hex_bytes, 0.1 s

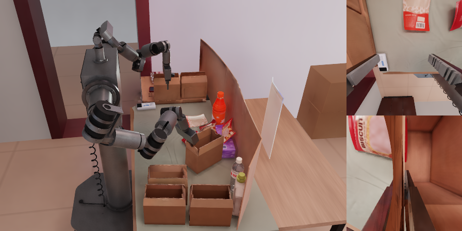R 107 1204 1452, 26 94 21, 62 0 -78, 4. L -43 1065 1936, 1 100 -2, 13 -2 -99, 78. Camera 1347, 0 56 83, 100 0 0

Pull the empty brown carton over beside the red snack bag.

80C6D680787E7F768BFFF800800800800800800017
